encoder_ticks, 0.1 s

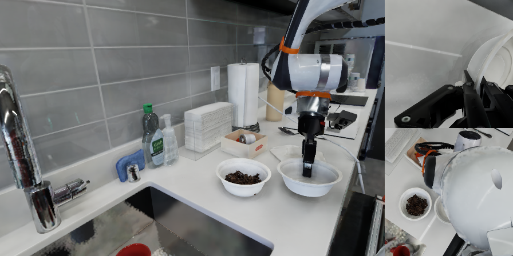R joints 6 9 -48 -151 25 130 -82, 246 -183 38, -16 42 -89, -26 85 45, 7. Camera 100 450 385, 65 -69 -32, -74 -67 -5
2118,2152,1500,329,2327,3523,1115,7

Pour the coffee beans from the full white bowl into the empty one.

2102,2190,1516,342,2384,3536,1062,7
